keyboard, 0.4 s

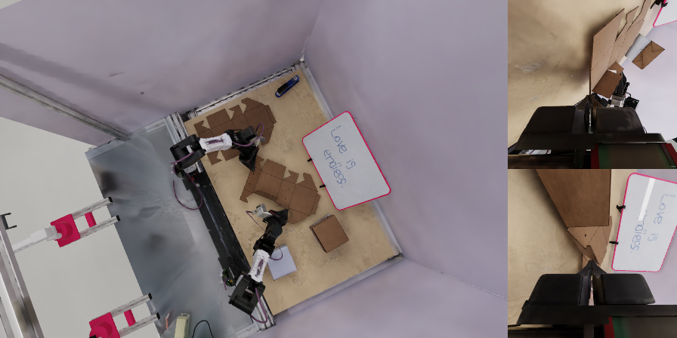R 157 1425 -78, 32 55 77, 48 -80 37, 0. L -2 1418 133, 53 64 -55, 68 -71 -18, 2. Camera 1490, 0 100 9, 100 0 0

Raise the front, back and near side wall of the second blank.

R> f1 s1 L> a1 s1 x2
